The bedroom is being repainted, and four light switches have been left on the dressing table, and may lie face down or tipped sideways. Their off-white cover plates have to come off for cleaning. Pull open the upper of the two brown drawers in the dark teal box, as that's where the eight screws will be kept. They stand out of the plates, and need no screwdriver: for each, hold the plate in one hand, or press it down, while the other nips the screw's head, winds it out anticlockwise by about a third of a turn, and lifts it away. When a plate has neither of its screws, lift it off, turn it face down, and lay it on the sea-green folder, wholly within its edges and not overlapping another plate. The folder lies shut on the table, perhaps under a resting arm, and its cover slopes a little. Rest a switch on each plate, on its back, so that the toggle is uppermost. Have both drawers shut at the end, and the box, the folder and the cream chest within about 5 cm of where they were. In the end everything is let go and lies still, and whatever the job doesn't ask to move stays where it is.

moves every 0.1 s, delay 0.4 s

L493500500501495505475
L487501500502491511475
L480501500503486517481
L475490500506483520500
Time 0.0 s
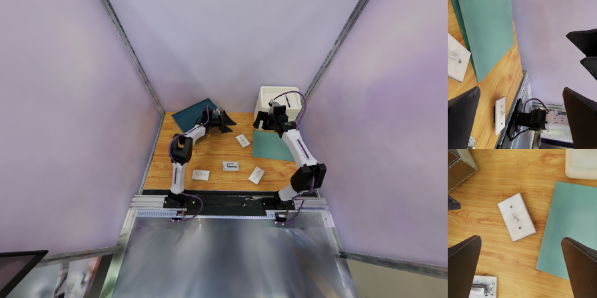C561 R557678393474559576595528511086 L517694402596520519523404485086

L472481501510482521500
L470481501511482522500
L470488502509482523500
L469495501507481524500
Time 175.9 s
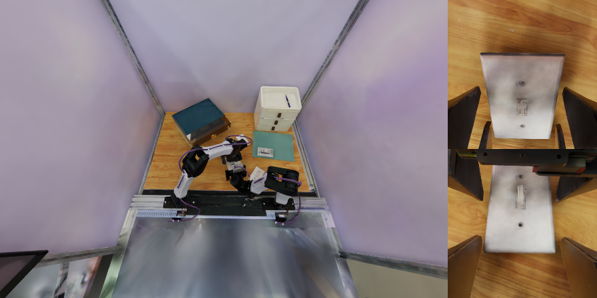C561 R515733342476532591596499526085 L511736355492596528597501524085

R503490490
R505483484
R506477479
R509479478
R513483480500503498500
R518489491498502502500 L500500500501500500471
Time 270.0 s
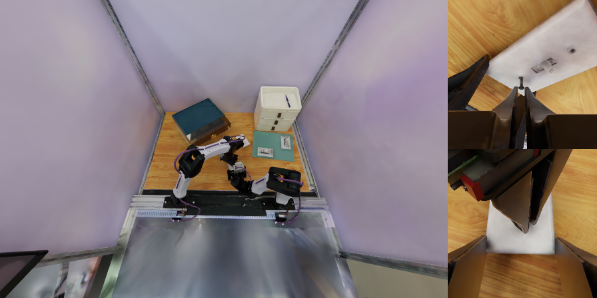C561 R516732341477532592597499525070 L516729343502600496551503586005

R501502500 L496483500503498502496
R501502500 L497486500503499501496
R501502500 L498488499
R501502500 L499490497
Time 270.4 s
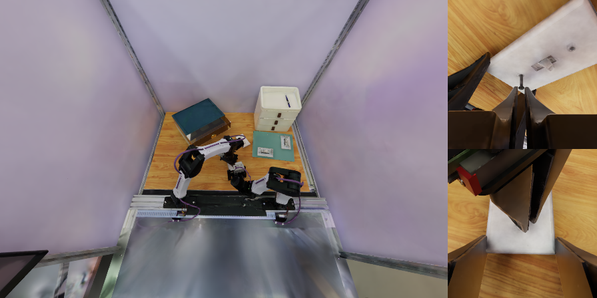C561 R516732341477532592597499525070 L515728343501600496550503587005

R501502500 L500495497
R501502500 L501499497
L502502498
R501501500 L502502498
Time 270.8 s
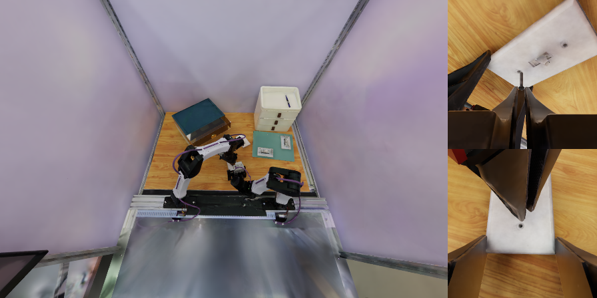C561 R516732341476532592597500525070 L514724344499600500548501587005

R501501500 L502502498
R501501500 L502502498
L502502498
L502502498
L501502498
L501502499
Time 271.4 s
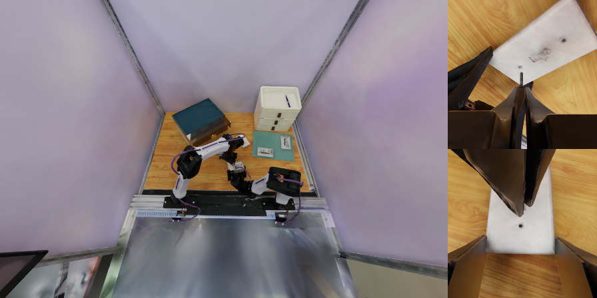C561 R516733341476532592597499525070 L514724344499600500548500587005

L501502499
L501502500
L500502500
L500494500501505500496
L500485500502510500496
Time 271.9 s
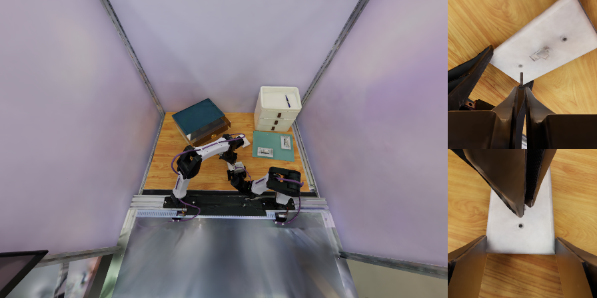C561 R516733341476532592597499525070 L514724344500600500548501587005

L494474505504517500496
L487466508505523501496
L476466513506527502496
L467465517508530503496
L460466523509530503496
L457464525510531503496
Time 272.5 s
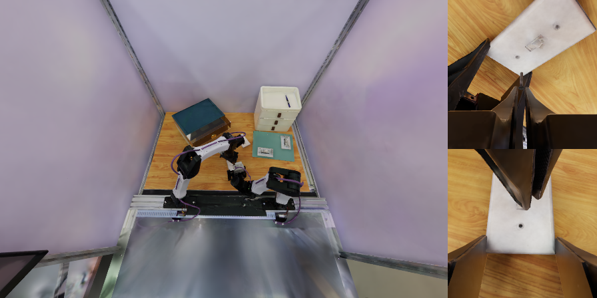C561 R516733341476532592597499525070 L515719344502600501556498583005

L459465525511532502496
L459466524511532502496
L459467524511532503496
L460467526511532503496
